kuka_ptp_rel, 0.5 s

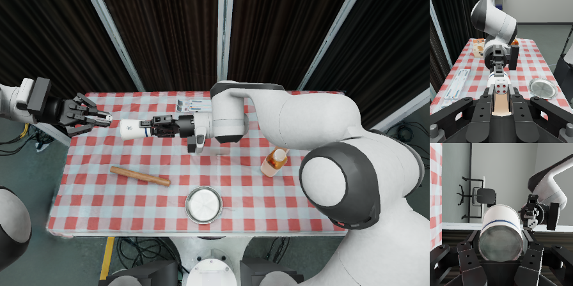R joints -18 42 40 -115 88 112 68, 508 170 221, -8 99 10, -7 -10 99, 56. L joints -15 15 45 -117 -61 79 95, 501 270 297, 0 -91 -42, -100 0 0, 16. Camera 167 -45 893, 39 -1 -92, -2 -100 0

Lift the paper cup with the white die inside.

R: PTP_REL {A1 -3.04, A2 5.44, A3 1.72, A4 -1.02, A5 3.57, A6 -7.96, A7 -3.94}
R: GRIP(55.9)
L: GRIP(0.4)
